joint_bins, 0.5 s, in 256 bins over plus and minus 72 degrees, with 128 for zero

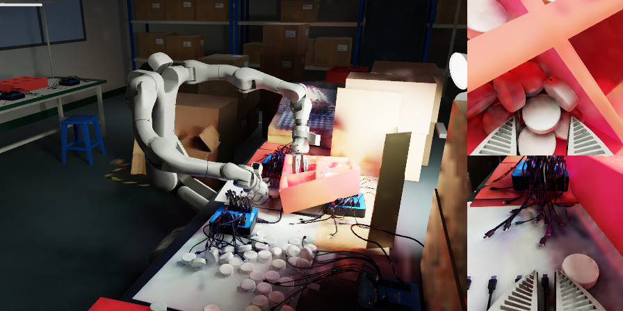R joints -49 -43 -56 -81 25 -6 57, 484 25 21, 1 82 -57, 100 -2 -1, 19. L joints -8 10 123 -26 -105 64 -33, 644 91 95, 10 -35 -93, -39 -87 29, 62. Camera 952 -1672 845, -32 88 -34, 94 34 0

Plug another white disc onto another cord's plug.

128 129 128 129 128 129 128 43 130 121 143 138 119 125 120 136
